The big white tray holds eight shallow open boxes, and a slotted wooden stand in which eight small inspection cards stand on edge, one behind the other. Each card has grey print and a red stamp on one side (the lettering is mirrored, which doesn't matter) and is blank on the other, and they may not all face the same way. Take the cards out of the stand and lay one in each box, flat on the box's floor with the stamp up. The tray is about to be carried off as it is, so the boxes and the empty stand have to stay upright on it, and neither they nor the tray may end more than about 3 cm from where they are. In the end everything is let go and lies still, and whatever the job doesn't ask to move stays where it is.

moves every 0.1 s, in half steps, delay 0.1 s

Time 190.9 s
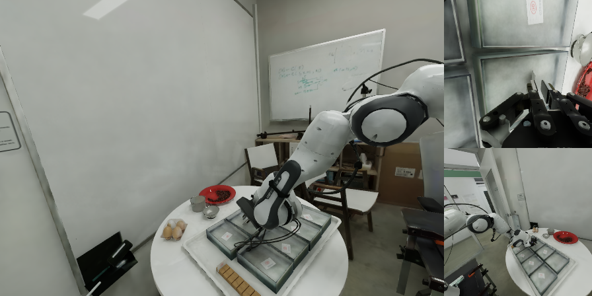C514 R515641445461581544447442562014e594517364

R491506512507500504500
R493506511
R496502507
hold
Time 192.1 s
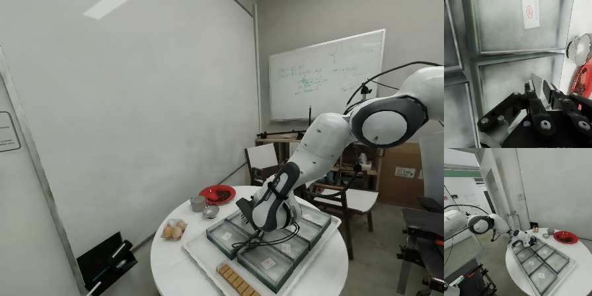C514 R513640443460580545449440561022e593517362

R485454400476500478500
R486466402476502480500
R489478409476506478500
R494484421478508480500
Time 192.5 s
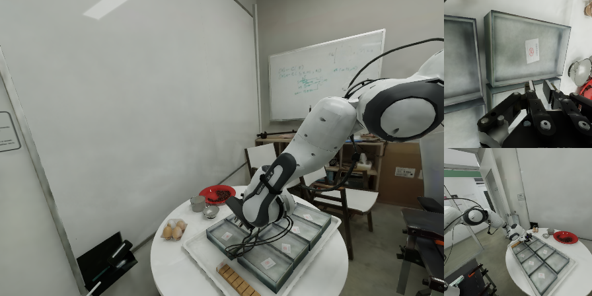C514 R505635429465587535442451564021e587508351

R491486424478508478500
R483488424478508480500
R481488432480508481500
R475490432482508481500
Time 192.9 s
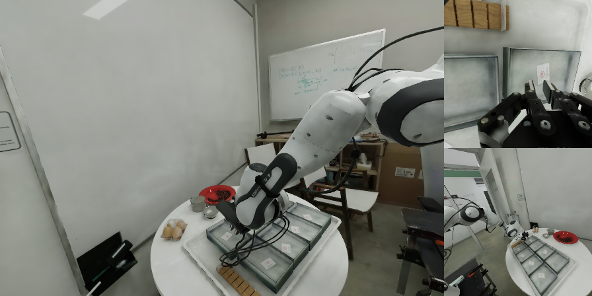C514 R499634416472592526438462568021e584506342

R473494434482508479500
R473498440482508479500
R470506444485508478500
R473514448487508478500
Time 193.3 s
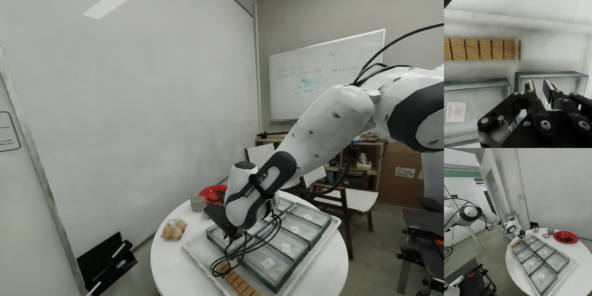C514 R492633403477596515436473572021e583507337

R475518457489508479500
R486518474494508482500
R493522486494508480500
R497526493494508480500
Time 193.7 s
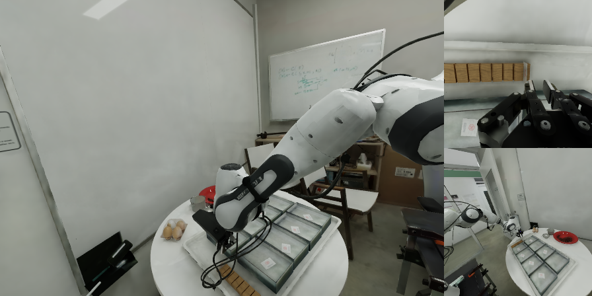C514 R486635393483598507434483573021e582511336

R500526498494508480500
R501522504494508480500
R505516512498508483500
R509516521501508486500
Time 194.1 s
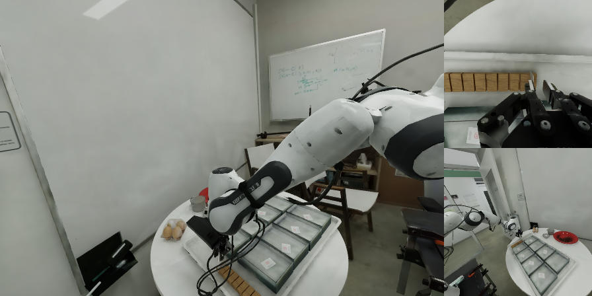C514 R483639389488599501433491574021e582517336

R515516524503508488500
R517518523503508488500
R520520521505508489500
R520520521505508489500
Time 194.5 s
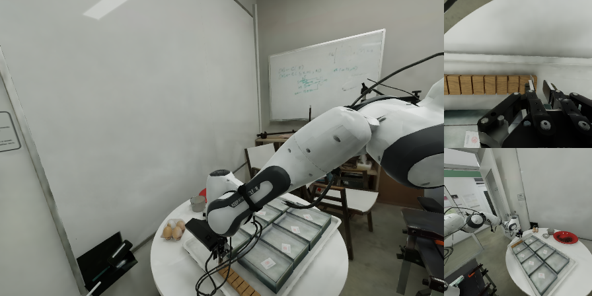C514 R482641389489599500433492574021e582522338

R520514521505508489500
R518506521504508491500
R518500521504510491500
R518496521504510491500
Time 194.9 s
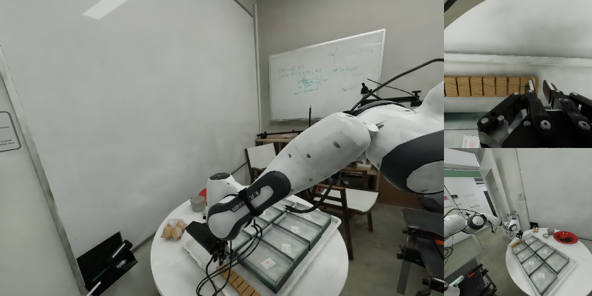C514 R482644389489599501433492573021e582524338

R518496521504510491500
R520496521504508491500
R518498519502508490500
R513498513502506492500
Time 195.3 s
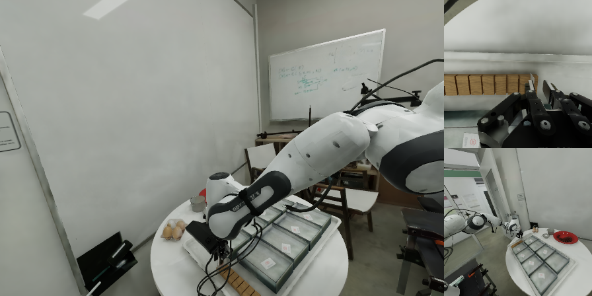C514 R483643390491600502434492574021e582524339

R507498506501504496500
hold
hold
hold
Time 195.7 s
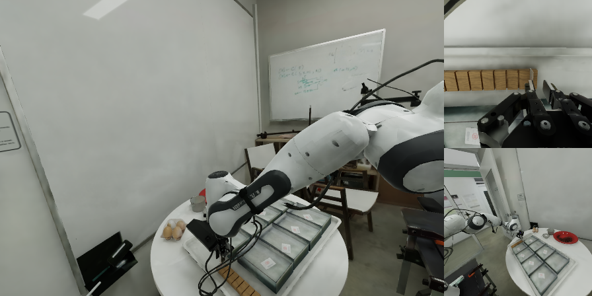C514 R485643392493600502435494576021e582524339

hold
hold
hold
hold
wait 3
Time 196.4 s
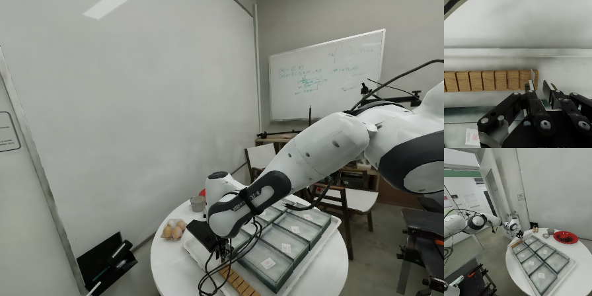C514 R485643391493600502435494576021e582525339

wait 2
R509512498500500498500
R518522494499500494500
R514530495
R505532497500498498500
R498528500
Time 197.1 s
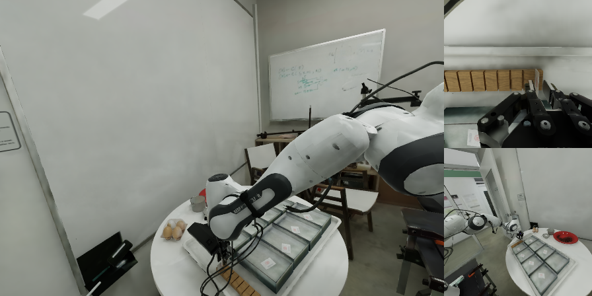C514 R486646391495600502435495576021e582526339

R496522501
R495516503
R495510505
R494504507
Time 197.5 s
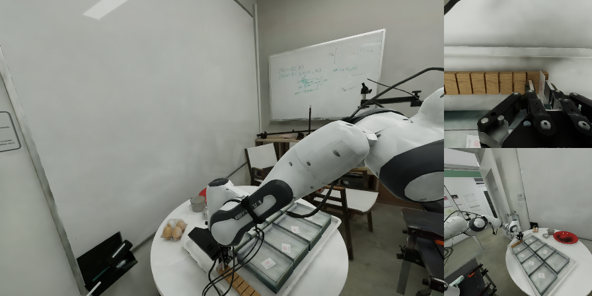C514 R487649390496600502434496575021e583529339

R494502509
R496502507500500500500
R499504506
R501504504499500498479
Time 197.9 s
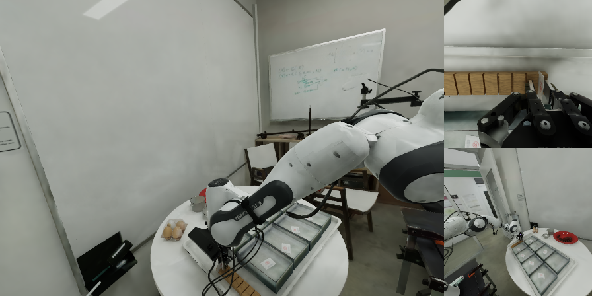C514 R486649390496600502434495575021e583529339

R502504500499500498479
R502502499499500498483
R502500499499500498492
hold
